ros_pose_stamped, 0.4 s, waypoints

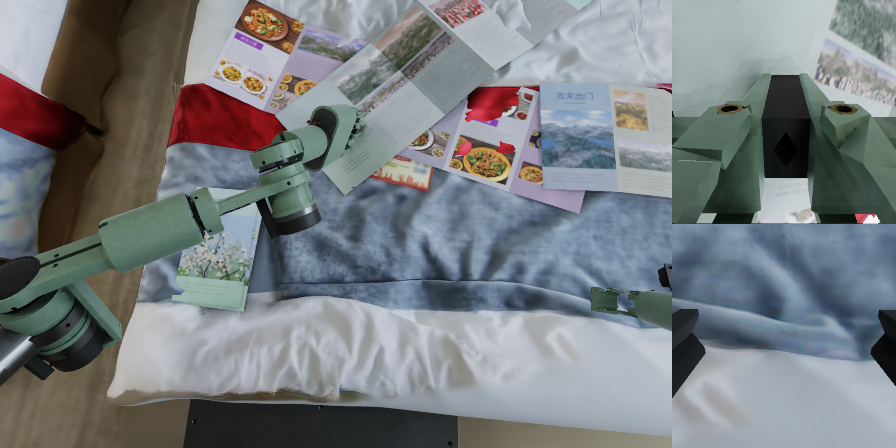R 399 -460 82, 25 -1 -97, -2 -100 1, 75. L 700 -43 23, 56 -26 -78, 71 -34 62, 0. Camera 302 -70 734, 27 7 -96, 7 -100 -6
right_pose: {position: {x: 0.3990, y: -0.4601, z: 0.0824}, orientation: {x: 0.992, y: -0.008, z: 0.126, w: 0.006}}
right_gripper: {position: 0.0754}
left_pose: {position: {x: 0.6999, y: -0.0430, z: 0.0232}, orientation: {x: 0.799, y: 0.504, z: 0.178, w: 0.276}}
left_gripper: {position: 0.0000}

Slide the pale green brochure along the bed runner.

right_pose: {position: {x: 0.3988, y: -0.4603, z: 0.0823}, orientation: {x: 0.992, y: -0.008, z: 0.126, w: 0.007}}
left_pose: {position: {x: 0.7012, y: -0.0437, z: 0.0219}, orientation: {x: 0.799, y: 0.503, z: 0.179, w: 0.277}}
